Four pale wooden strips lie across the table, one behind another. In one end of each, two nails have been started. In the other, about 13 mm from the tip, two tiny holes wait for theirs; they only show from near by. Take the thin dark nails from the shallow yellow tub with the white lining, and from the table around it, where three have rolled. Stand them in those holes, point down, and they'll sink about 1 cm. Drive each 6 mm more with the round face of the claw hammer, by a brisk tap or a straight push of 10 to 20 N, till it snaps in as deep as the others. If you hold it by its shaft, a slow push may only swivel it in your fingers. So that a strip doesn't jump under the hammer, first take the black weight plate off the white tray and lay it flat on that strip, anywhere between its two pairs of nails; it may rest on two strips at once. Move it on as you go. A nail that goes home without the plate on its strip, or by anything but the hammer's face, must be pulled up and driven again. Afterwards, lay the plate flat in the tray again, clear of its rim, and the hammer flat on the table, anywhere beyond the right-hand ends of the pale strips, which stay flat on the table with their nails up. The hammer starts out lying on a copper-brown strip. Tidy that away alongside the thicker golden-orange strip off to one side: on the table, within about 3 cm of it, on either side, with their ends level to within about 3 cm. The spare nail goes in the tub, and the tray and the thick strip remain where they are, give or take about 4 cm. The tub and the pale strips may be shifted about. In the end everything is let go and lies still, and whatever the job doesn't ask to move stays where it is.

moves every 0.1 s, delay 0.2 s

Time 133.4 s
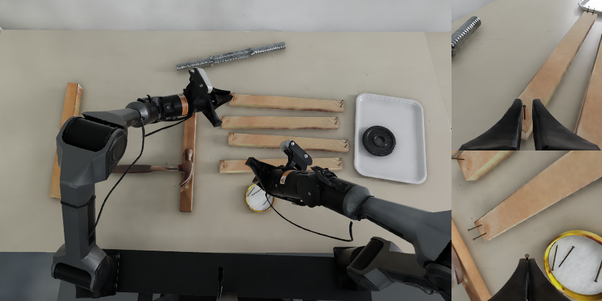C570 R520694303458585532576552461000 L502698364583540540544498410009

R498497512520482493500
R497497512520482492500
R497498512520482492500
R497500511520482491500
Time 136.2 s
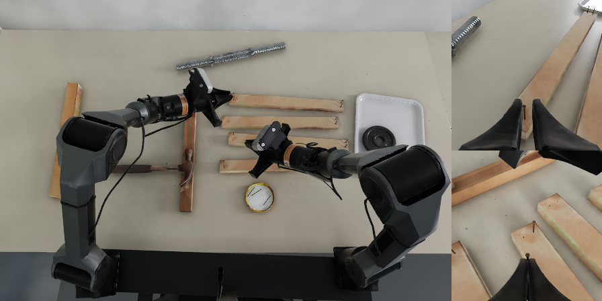C570 R515701328433560544556501583000 L502698364583540540544498410009

R496498500501498503500
R497498499
R498499499
hold
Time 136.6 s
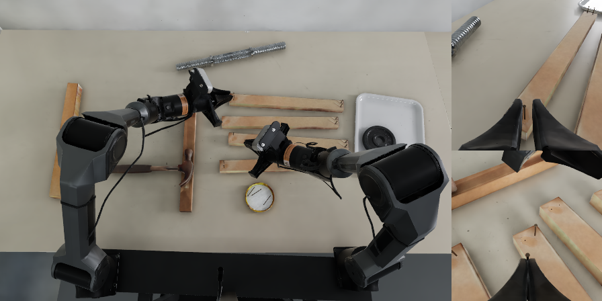C570 R514700328432558544555501584000 L502698364583540540544498410009

hold
hold
hold
R494502504
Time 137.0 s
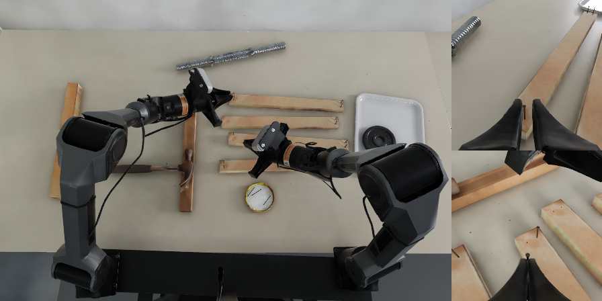C570 R514700328431558544554501584000 L502698364583540540544498410009

R489503507
R489503506
R490503505
R492504505
R492505505
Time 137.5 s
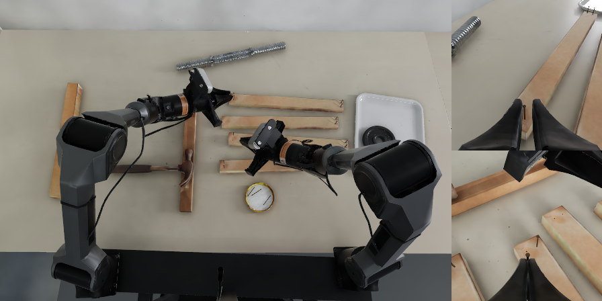C570 R511701330430557544554501584000 L502698364583540540544498410009

R492505505
R493505505
R495504504
R495504503
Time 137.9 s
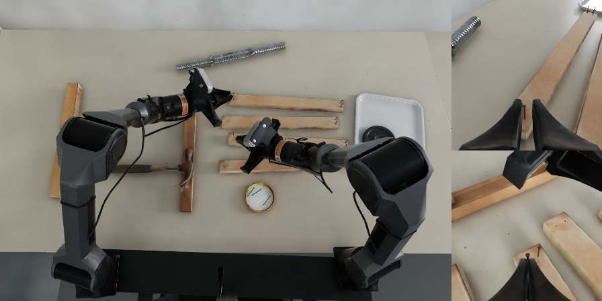C570 R508702332430557544553501585000 L502698364583540540544498410009

R495504502
R497503501
R499502501
R500502500
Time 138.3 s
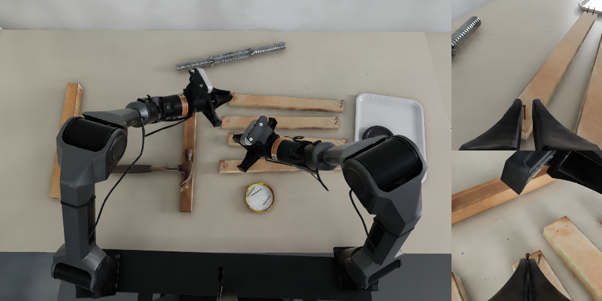C570 R506702333430557544553501585000 L502698364583540540544498410009

R500502500
R500502500
R500502500
hold
hold
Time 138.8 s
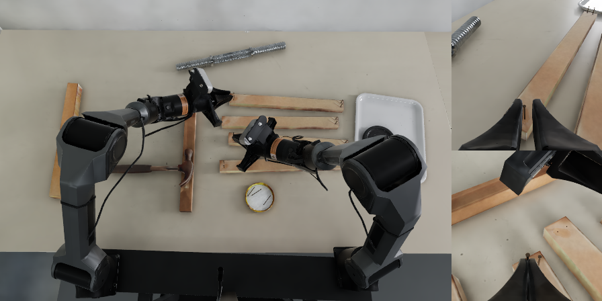C570 R506702333431557544554501584000 L502698364583540540544498410009

hold
hold
hold
R500501500
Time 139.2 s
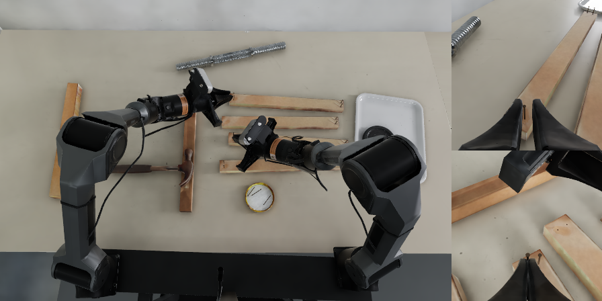C570 R506703333431558544554501584000 L502698364583540540544498410009

R500502500
R500503499
R500504499
R500504499
R500504499
R501504499
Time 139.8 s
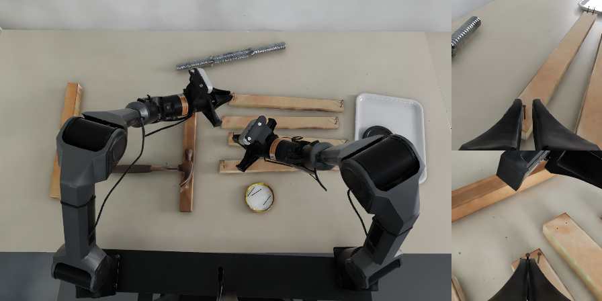C570 R506703333431558544555502584000 L502698364583540540544498410009

R500503499
hold
hold
hold
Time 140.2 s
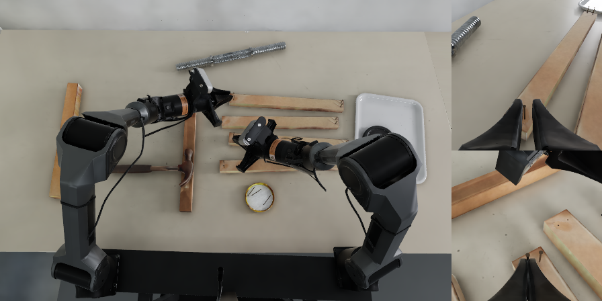C570 R507705333432558544555502583000 L502698364583540540544498410009

hold
R500499499501500500514
R500499500501500500509
R500499499500500500505
hold
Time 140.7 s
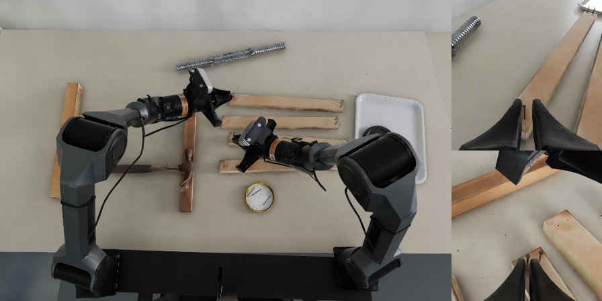C570 R507705334432558544555501584011 L502698364583540540544498410009

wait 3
R501499498
R501499498
R503493498
R505488497
